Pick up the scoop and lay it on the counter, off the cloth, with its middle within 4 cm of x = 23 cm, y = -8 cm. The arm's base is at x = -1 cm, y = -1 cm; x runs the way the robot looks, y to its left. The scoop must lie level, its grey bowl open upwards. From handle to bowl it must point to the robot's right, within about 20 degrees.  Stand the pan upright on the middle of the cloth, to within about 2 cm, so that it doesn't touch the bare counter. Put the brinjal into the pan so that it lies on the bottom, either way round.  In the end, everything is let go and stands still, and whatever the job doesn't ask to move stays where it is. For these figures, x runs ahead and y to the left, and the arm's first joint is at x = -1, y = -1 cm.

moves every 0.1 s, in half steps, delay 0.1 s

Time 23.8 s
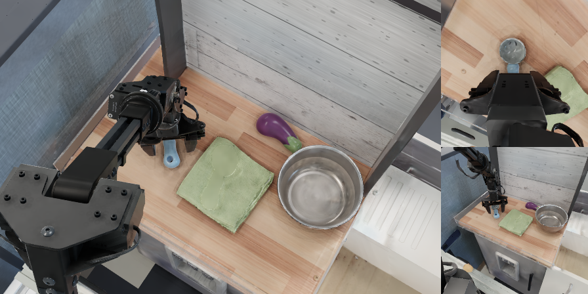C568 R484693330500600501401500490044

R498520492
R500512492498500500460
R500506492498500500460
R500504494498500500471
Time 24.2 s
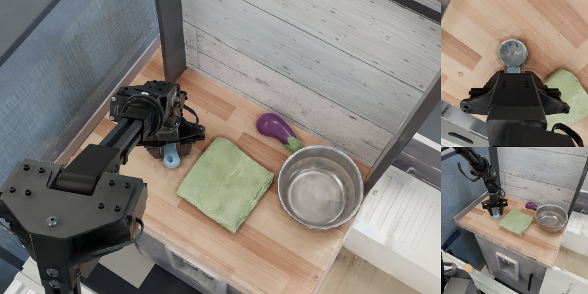C568 R484695330500600501401500489025

R498504494498500500480
R500502494500500500480
R500504494498500500480
R500490500
R500476504
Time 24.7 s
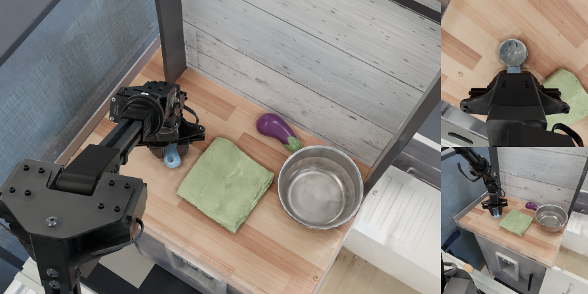C568 R484695330500600501401500489021

R502462506
R502454506
R503462512508502500490
R503476514508500500490
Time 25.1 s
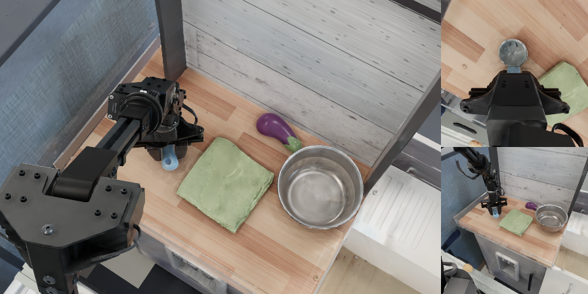C568 R483692328499600497401499489021

R503484510
R505486510
R505488510
R505486510
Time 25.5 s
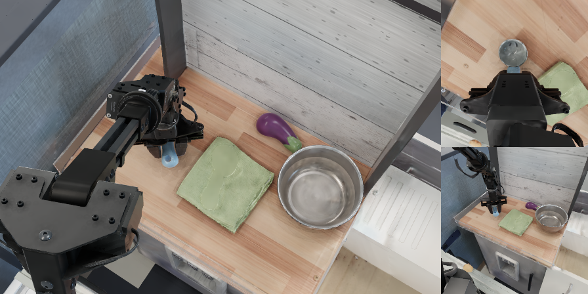C568 R483691329499600498401499489021

R502490506
R500494504
hold
hold
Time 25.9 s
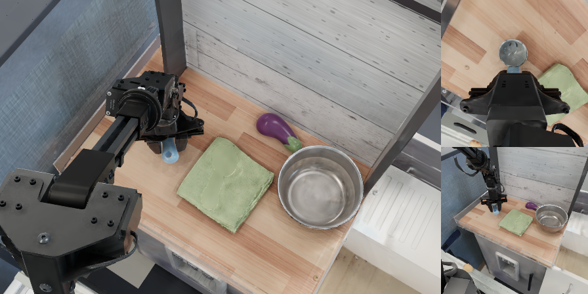C568 R483690330500600499401499489021

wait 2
R506500492500518500490
R513500481500534502490
R519500475500540502490
R522506465498540504490
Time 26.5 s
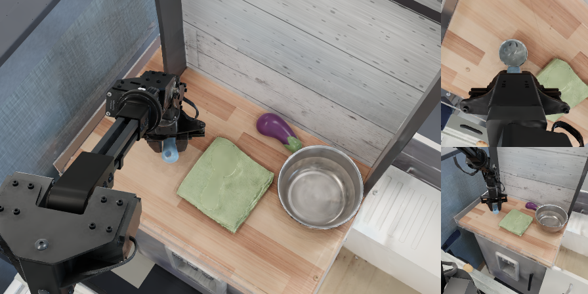C568 R484689329499600500400499500021

R526506460500542504490
R527506456500542504490
R531504456500542504490
R531504454500544504490
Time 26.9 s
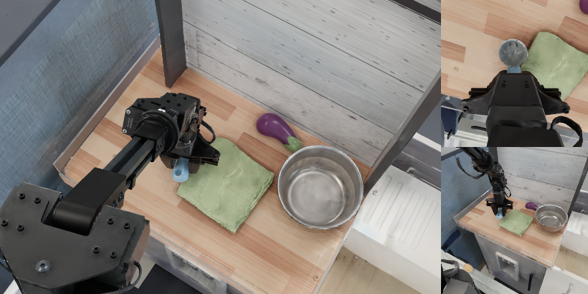C568 R489689321497600500404497527021

R531504454500544504490
R529506454500542502490
R527504456502542502490
R528504458502544504490
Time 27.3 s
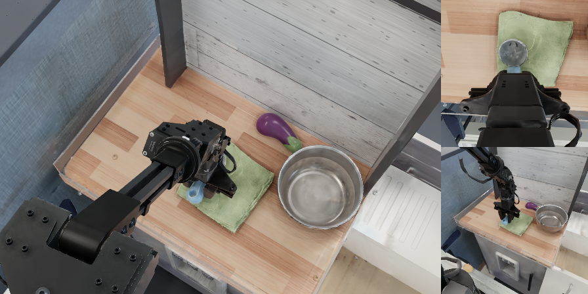C568 R495689313495600502415495553021

R526504460502544504490
R526506460502544502490
R524504463502542502490
R522504463500542502490
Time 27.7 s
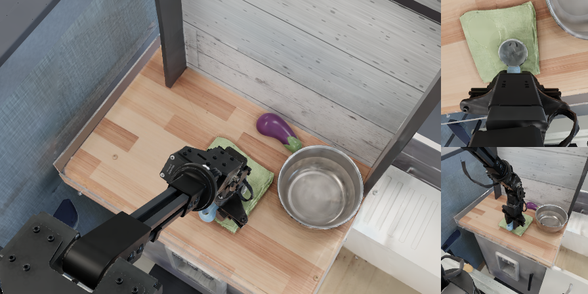C568 R500690307495600506433493574021

R522506465502544502490
R520506467502542502490
R518506467502544504490
R516506471504544502490
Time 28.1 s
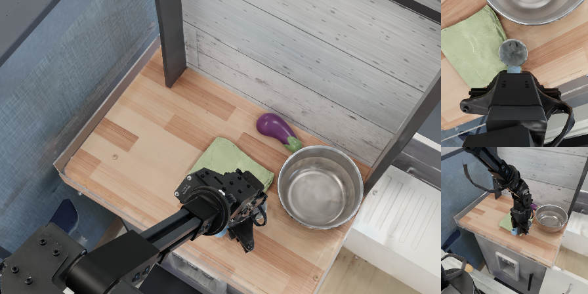C568 R504690301496600508457491590021

R514508471502542502490
R514508471502542502490
R512508473502542502490
R513508475502542502490
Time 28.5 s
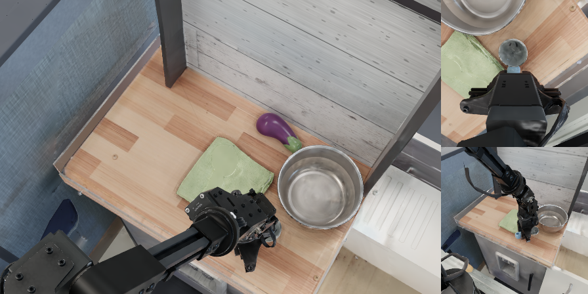C568 R507691296498599512484488598021

R511508477502542502490
R509508479502542500490
R507510482502542500490
R505510482502540500490
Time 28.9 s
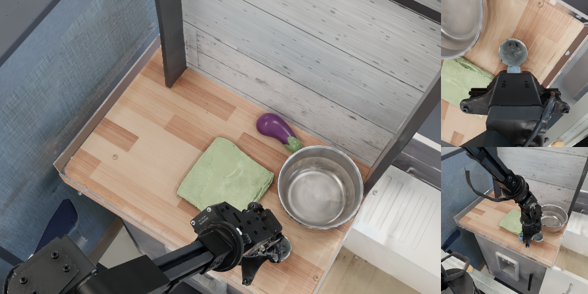C568 R510692293502599514513486598021

R505510484504540500490
R503512484502540500490
R501512486502536500490
R499514488500528500490
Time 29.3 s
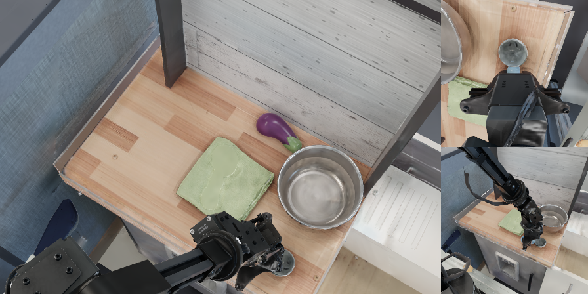C568 R512693292507598516540482590021

R497514490498516502490
R494514492
R494512492498502502516
R494510492498502502516
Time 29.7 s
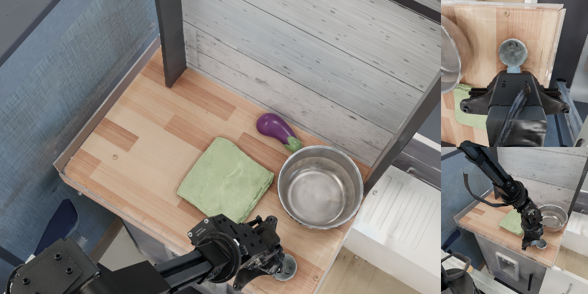C568 R512693292510598517547481586022

R494510492498502502513
R494510492
R494510492
R494508494
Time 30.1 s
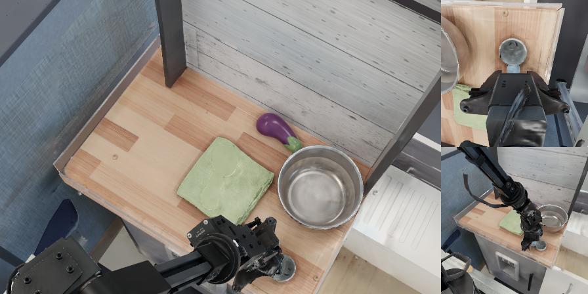C568 R512694291510598516547481586036

R498504496
R500478500
R504452504
R508432506
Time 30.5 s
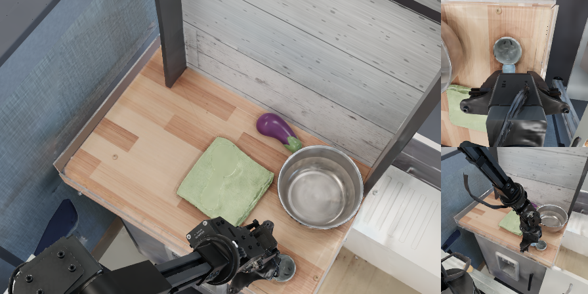C568 R511694290507599514548484586036

R513420509506502496500
R511446509506502496500
R510474507504502494500
R506490504
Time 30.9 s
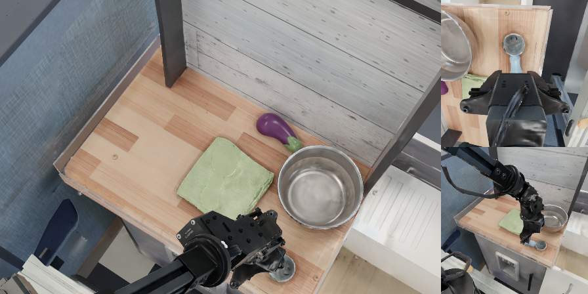C568 R511684290507599515549484586036

R506490506
R504492506
R504492506
R504494502
